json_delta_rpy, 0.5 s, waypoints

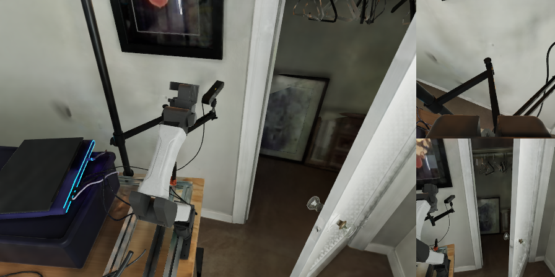R 226 48 364, 83 38 -42, 30 -92 -25, 0. Camera -514 -141 892, 78 7 -62, 9 -100 0

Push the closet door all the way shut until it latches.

{"arm": {"position": {"x": -48.1, "y": -194.5, "z": -43.4}, "rotation": {"roll": -0.3, "pitch": -6.9, "yaw": -35.5}}}
